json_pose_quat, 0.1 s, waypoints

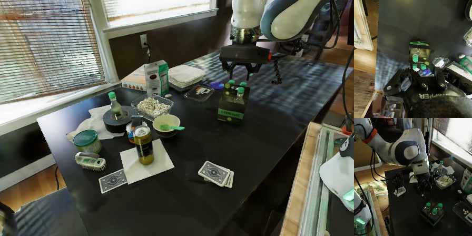R 394 -169 227, 6 -33 -94, 96 27 -3, 58. Camera 190 486 526, 50 -63 -60, -80 -60 -4
{"arm": {"position": [0.394, -0.169, 0.227], "rotation": [0.126, 0.592, 0.788, -0.114], "gripper": 0.058}}

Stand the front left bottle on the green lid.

{"arm": {"position": [0.378, -0.174, 0.214], "rotation": [0.136, 0.600, 0.781, -0.106]}}
